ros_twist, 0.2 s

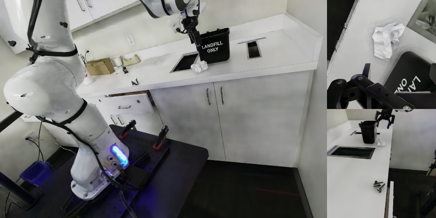R 665 -103 148, 25 8 -97, 74 63 24, 87. Camera -161 -500 374, 62 59 -51, 52 -80 -30

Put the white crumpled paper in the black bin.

twist: {linear: {x: -0.014, y: 0.013, z: -0.006}, angular: {x: 0.03, y: 0.03, z: -0.17}}
gripper: {position: 0.087}
